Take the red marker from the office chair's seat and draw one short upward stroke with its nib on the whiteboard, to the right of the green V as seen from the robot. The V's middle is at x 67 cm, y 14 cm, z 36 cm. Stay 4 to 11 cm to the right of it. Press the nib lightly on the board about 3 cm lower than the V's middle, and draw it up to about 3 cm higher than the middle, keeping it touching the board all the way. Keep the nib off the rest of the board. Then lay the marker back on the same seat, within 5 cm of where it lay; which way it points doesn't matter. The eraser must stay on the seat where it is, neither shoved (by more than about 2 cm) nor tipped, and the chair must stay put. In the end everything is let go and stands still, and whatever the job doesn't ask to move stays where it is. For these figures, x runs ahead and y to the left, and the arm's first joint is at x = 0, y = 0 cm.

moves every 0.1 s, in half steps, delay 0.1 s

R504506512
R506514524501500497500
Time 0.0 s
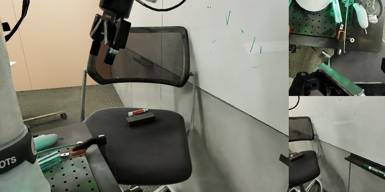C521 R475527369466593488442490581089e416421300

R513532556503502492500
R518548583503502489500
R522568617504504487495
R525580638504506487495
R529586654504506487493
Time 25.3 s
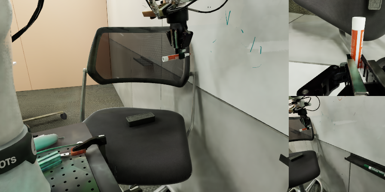C521 R535536429514599507457500590018e459422339

R417628574496494502490
R418624578496494502490
R420624581496494502490
R422624585497494504490
R423624587496494505490
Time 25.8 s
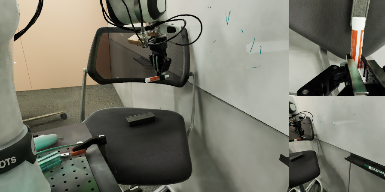C521 R517563446509599505451500587018e465432357

R424624588496494505490
R425624590497494504490
R424624593497494504490
R432622582
R442620575498496501490
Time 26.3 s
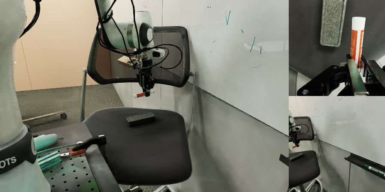C521 R504585461505600503446500584018e468446372

R460610554
R475600540
R491578522
R499560512
R503536505
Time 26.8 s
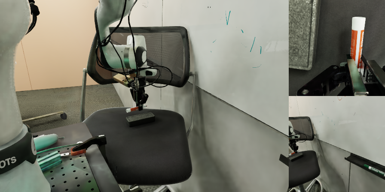C521 R496608469503600502444500583018e469463383

R502520504
R499506503
R496506502
R496506502
R498506501
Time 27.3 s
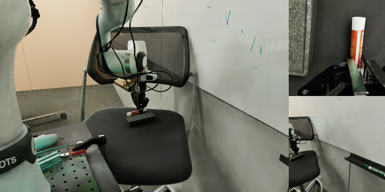C521 R497610469503600502444500583018e470466385

R498504501
R496504502
R496504500
R497504499
R497504499
R496504500
R496504500
R496504500
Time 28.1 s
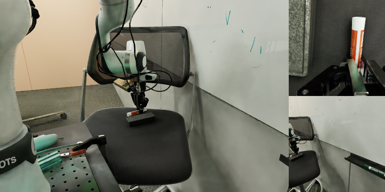C521 R497610470505600501445501583018e470467385

R496504500
R496504500
R496504500
R496504500503500501520
R496504500503500501520
R496504500503500501520
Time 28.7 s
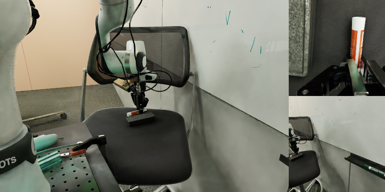C521 R497610470505600502445501583022e469467385

R496504493499500503512
R502504486
R503504485
R503502485
R503502485
R503502485
R503502485
R503502485
R503502485
R503482485496500502506
R503462485496500502506
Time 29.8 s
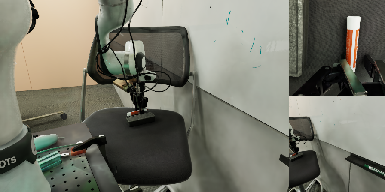C521 R496611471505600504445499583039e469467385

R503422485496500502520
R501384484496500502516
R495358487496500502531
R486346485497498504522
R479370481497498504525
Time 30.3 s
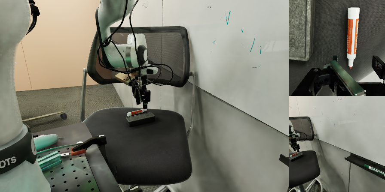C521 R500599472506600503446501584072e469461383

R477398476498498505516
R476432474498498505508
R477456476498498505500
R477468481498498505500
R478470484498498505500
